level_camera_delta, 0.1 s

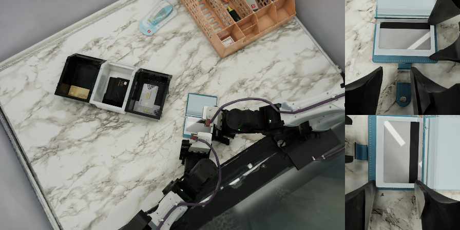R 139 1041 225, -74 67 10, 12 -2 99, 57. L 76 1023 173, 10 44 89, 99 1 -12, 39. Camera 1062, 0 97 25, 100 0 0

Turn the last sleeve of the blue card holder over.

R502495505483499501490 L500500500500500500499
